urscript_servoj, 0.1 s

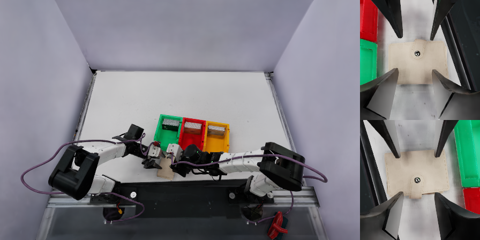R joints 66 86 31 15 -6 -4, 129 31 51, 22 76 -62, 96 -28 -1, 46. L joints -24 78 26 -16 61 66, 145 96 55, -19 -87 -45, -98 22 -1, 51. Camera -169 17 957, 52 -1 -86, 0 -100 1
servoj([1.1480, 1.4939, 0.5464, 0.2690, -0.1053, -0.0737]) # right
rq_move(126) # right
servoj([-0.4125, 1.3654, 0.4505, -0.2815, 1.0729, 1.1564]) # left
rq_move(112) # left

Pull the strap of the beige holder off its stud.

servoj([1.1579, 1.5239, 0.5701, 0.3106, -0.0946, -0.0588]) # right
servoj([-0.4079, 1.3545, 0.4308, -0.2871, 1.0785, 1.1490]) # left
rq_move(110) # left
